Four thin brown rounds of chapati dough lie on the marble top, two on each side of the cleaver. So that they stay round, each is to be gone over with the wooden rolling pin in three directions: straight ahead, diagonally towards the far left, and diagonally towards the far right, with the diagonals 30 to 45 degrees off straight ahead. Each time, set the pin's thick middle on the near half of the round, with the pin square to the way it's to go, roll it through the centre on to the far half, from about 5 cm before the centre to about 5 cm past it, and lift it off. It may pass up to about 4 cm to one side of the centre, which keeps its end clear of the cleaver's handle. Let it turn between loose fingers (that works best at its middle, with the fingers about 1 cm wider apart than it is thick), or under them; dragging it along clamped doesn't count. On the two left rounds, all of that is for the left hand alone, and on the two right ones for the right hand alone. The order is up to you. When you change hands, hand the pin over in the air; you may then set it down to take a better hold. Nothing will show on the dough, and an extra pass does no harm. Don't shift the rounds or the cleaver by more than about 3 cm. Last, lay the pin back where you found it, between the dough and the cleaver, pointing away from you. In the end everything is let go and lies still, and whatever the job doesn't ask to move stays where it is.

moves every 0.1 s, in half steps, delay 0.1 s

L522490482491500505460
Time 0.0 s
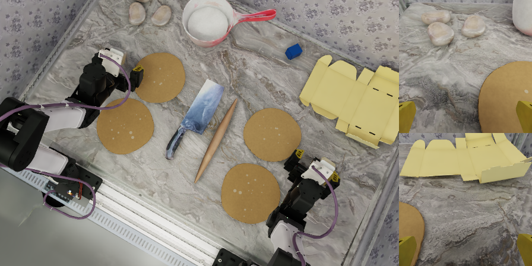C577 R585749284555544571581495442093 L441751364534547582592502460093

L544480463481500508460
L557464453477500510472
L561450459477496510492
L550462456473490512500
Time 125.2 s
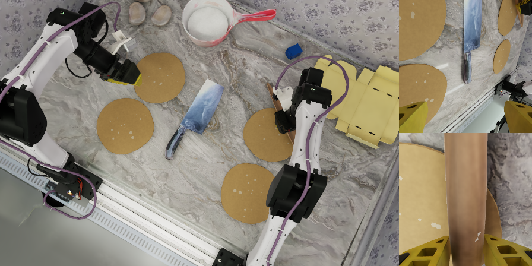C577 R566760314499600497593502537028 L453727334563570467563429469070

R392410476504552498490
R417434473502542501490
R422454467499544502490
R420464465499548502504
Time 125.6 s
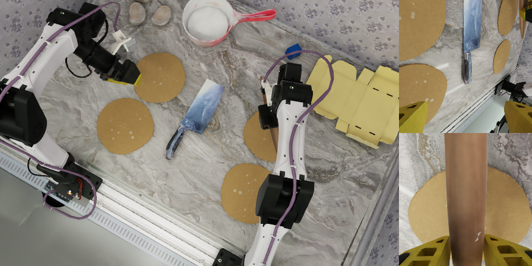C577 R552751314500600499598500517028 L453727334563570467563429469070

R431466468500540500500
R420460475506542499490
R412458479508546499490
R430462483508540499490
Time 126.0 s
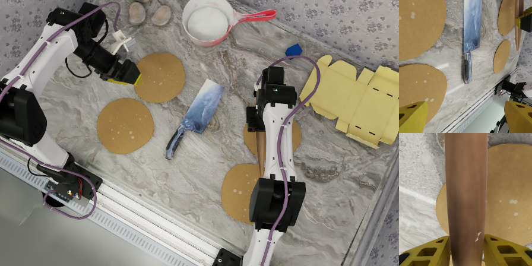C577 R542751309500600494600500497028 L453727334563570467563429469070

R425468489510542500504
R420474488511546499500
R435476489510538500490
R423478491513540500490
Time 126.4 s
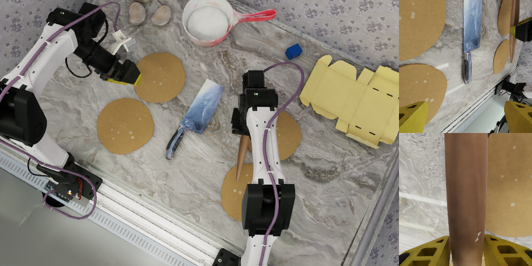C577 R532751306500600493598498478028 L453727334563570467563429469070

R419480493513546500490
R432480492513540500504
R428492494513528500500
R434502494514518501490
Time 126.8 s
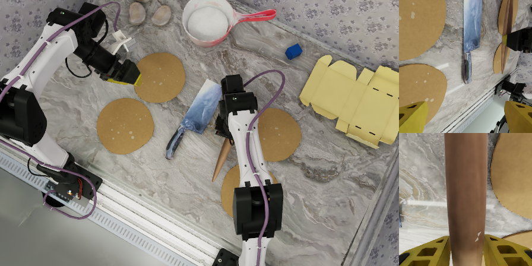C577 R521753304501600493592496462028 L453727334563570467563429469070

R437506493513512503490
R441502497513508503490
R459498506516506502504
R474500507513504503500
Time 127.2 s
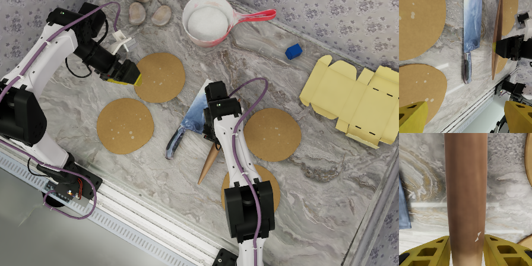C577 R514758301502600493590496457028 L453727334563570467563429469070

R485502506513504503490
R488502506510502503490
R486502504510500503490
R488496506510500503504
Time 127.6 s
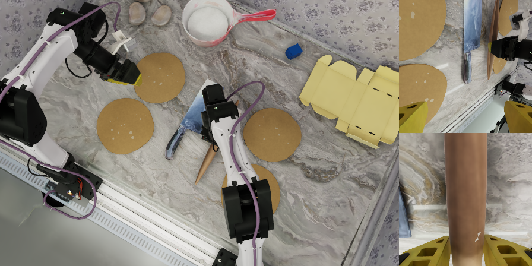C577 R513761302501600495589496455028 L453727334563570467563429469070

R486500504509500502500
R488500503509500502490
R488504503506500502490
R487504500506500502490
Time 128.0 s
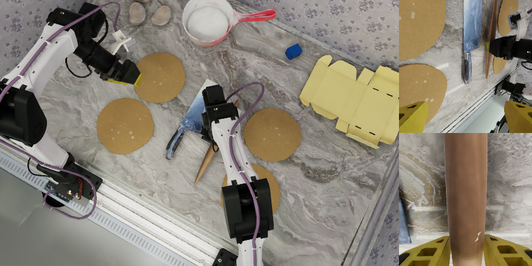C577 R513763302501600496589497455028 L453727334563570467563429469070

R489500501506500502504
R488498499
R488498499504498501490
R488498499
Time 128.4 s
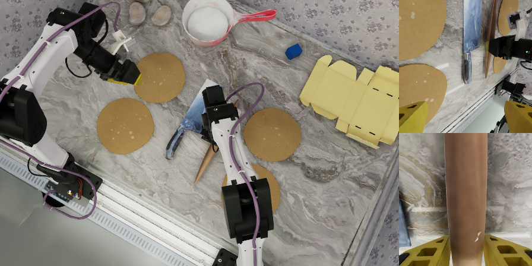C577 R513763302501600497589498455028 L453727334563570467563429469070

R488498499
R488498499504498501504
R488498499
R490498500502498501490
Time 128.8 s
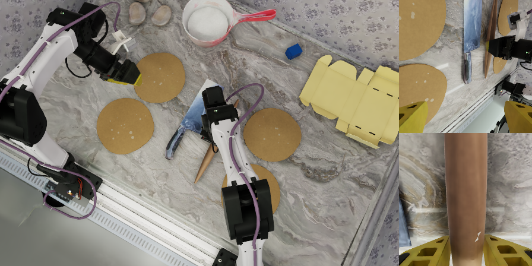C577 R512763302501600498589498455028 L453727334563570467563429469070

R491498498
R496498499
R496498499500500503504
hold
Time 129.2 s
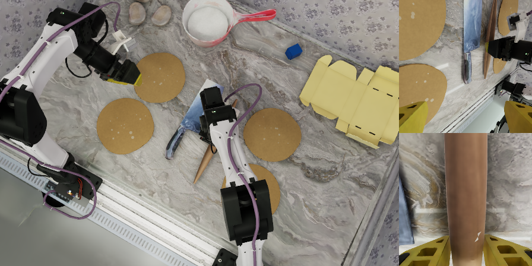C577 R512763302501600499589498455028 L453727334563570467563429469070

R498498499500500503490
R498498499499500502515
R498498499500500500516
R500498500499500502512
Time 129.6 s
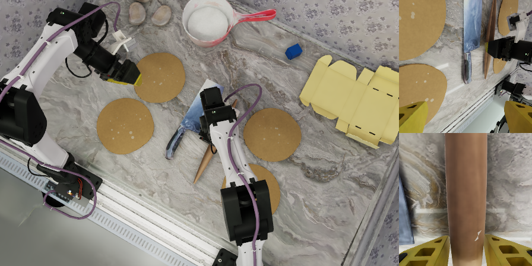C577 R511763302501600499590498455036 L453727334563570467563429469070

hold
R504498501
R504498501
R504498501
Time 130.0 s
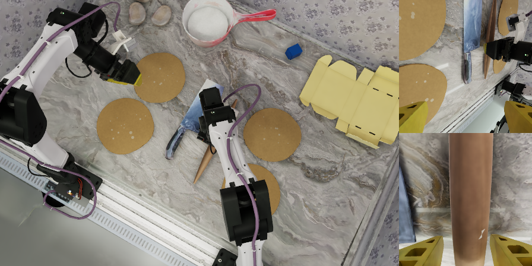C577 R511763302501600499590499456042 L453727334563570467563429469070

R504498501
R502478501
R502458501
R503418500
R505384497
R519366479
R532362462
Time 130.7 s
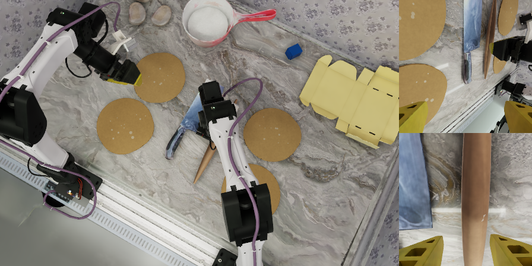C577 R510754305500600501590501456042 L453727334563570467563429469070

R554390438494500498500
R564418431491500498500
R563446430490498497500
R544472441488496496500
